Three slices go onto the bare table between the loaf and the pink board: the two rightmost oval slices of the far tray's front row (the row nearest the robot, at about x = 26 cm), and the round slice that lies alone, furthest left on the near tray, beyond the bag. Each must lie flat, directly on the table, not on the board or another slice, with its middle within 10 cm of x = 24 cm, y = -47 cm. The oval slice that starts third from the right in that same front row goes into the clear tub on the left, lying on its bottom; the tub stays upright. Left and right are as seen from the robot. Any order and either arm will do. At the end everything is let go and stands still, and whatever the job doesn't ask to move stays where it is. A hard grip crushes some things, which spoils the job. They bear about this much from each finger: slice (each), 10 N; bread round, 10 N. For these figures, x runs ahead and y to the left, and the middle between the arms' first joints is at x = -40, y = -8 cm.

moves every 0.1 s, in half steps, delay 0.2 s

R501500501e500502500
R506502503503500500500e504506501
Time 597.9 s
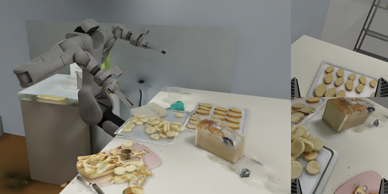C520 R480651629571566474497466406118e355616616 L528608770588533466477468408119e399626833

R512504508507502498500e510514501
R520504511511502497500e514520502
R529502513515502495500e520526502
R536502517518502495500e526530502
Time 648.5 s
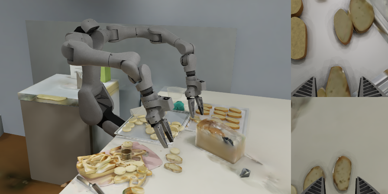C520 R524671562537592485451506413046e419585597 L577691688517595475421498439053e512569759

L497522503
L499520501
L500520503
L499520501
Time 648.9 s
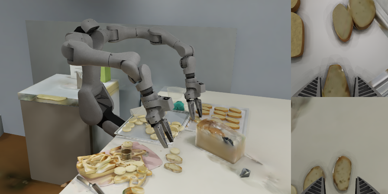C520 R524671562537592485451506413046e419585597 L576694689517595475421499439051e513571759

L497518500
L497518500
L499512501500500500480
L499508501500500500480
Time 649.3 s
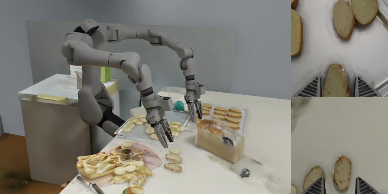C520 R524671562537592485451506413046e419585597 L576697689518595475421499439051e513572759

L500504500500500500491
L499504501
L499504501
L499504501
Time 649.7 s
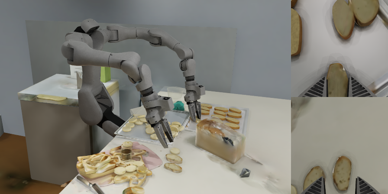C520 R524671562537592485451506413046e419585597 L576698689518595475421499439031e513572759

L500494500
L500484500
L497462506
L496444507
L487422523
L476406541
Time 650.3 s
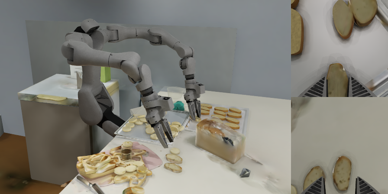C520 R524671562537592485451506413046e419585597 L576693690517595476421499439031e513569762

L487434532
L499470513e496474513
L497492500e497488494
L501490493
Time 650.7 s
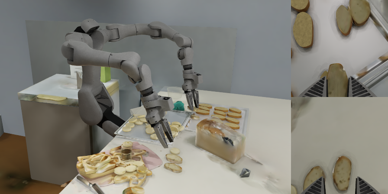C520 R524671562537592485451506413046e419585597 L573682696517596476421499439031e513562770

L500492492
L498494493
hold
hold
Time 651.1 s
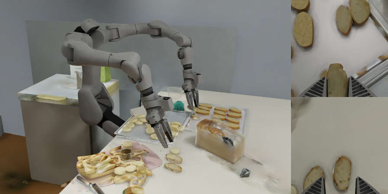C520 R524671562537592485451506413046e419585597 L573681695518595476421499439031e512561770

hold
L511496524503500500500e499494507
L537484586510496495500e496478531
L569466676517492491500e487456570
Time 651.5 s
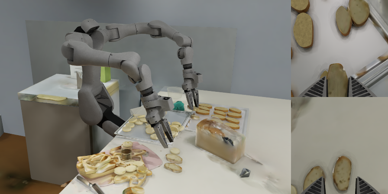C520 R524671562537592485451506413046e419585597 L573680695517595475421498439031e512559773

L577446746521488489500e474440604
L556434789521482495500e459438629
L513440801516478501500e442446645
L461462783510476507500e428464651
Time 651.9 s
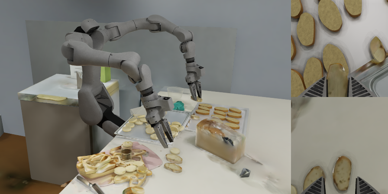C520 R524671562537592485451506413046e419585597 L584673749522597494427512433031e506551792

L418484732502478513500e419486646
L393508668494482516500e420506628
L389524605489486517500e429522603
L410522550486492515500e445526574
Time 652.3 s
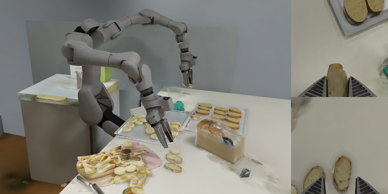C520 R524671562537592485451506413046e419585597 L569673791514599499435508425031e495548814

L441518522489496509500e465520544
L479504505e482508519
L501494499
L503498500
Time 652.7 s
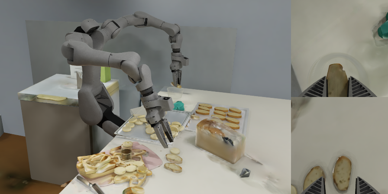C520 R524671562537592485451506413046e419585597 L556677798506600493438498422031e486551826

hold
L503500503
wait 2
L499536501e510512495
L490606502e525538493
L477628501e528548493
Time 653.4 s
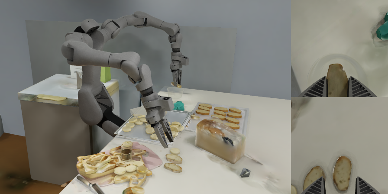C520 R524671562537592485451506413046e419585597 L557679798508599493437499422031e487553826

L477578504e517532497
L487526502
L497504500
hold
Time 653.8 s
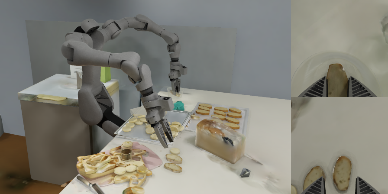C520 R524671562537592485451506413046e419585597 L555694798507599493437499422031e490558825

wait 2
L499510499
L499518499
L499512499501500501515
L500502497500500500515e508490488
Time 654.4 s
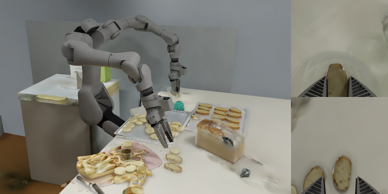C520 R524671562537592485451506413046e419585597 L555696798507600493437499422031e490558825

L501490499500500500509
L508474497
L505458494
L500448497
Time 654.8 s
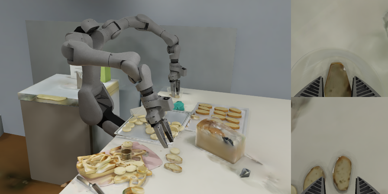C520 R524671562537592485451506413046e419585597 L555694798507600493437499422045e490556824

L501426499
L501408499
L518396487
L533394476e503432462
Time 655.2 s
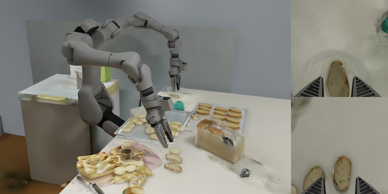C520 R524671562537592485451506413046e419585597 L554682798506600493437498422045e488551824

L525434482e507450466
L515472495
L500496497
hold
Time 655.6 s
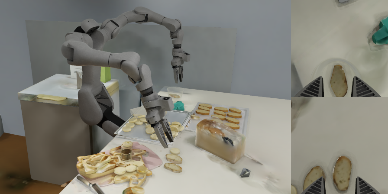C520 R524671562537592485451506413046e419585597 L558669795507600494437499422045e487544821

hold
hold
hold
hold
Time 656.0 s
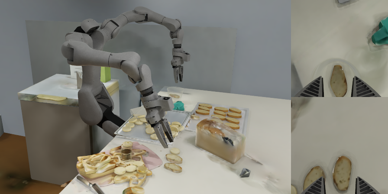C520 R524671562537592485451506413046e419585597 L558669795507600493437499422045e487543821

hold
hold
hold
hold
